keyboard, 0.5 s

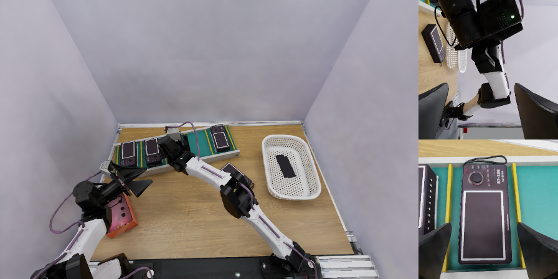R -175 786 577, -19 43 88, 98 -2 22, 86. L -244 649 346, 68 2 74, -1 -100 3, 86. Camera 887, 0 78 62, 100 1 0

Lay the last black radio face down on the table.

R> d107 r22 s26 k14 q10 l13
